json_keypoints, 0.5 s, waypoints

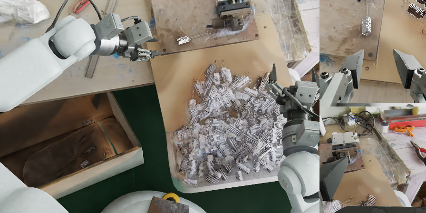R 533 -214 173, 95 13 -27, 14 -99 0, 98. L 538 150 75, 39 -59 -70, -83 -55 0, 43. Camera 109 30 1090, 25 6 -97, 25 -97 0
{"right": {"points": [418.7, -230.3, 206.2, 524.7, -155.8, 173.0, 541.2, -273.0, 173.5]}, "left": {"points": [490.4, 221.4, 158.9, 511.3, 132.8, 74.6, 563.9, 167.6, 74.6]}}

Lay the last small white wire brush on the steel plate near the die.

{"left": {"points": [537.0, 196.2, 143.1, 555.9, 107.1, 58.7, 609.4, 141.0, 58.8]}}
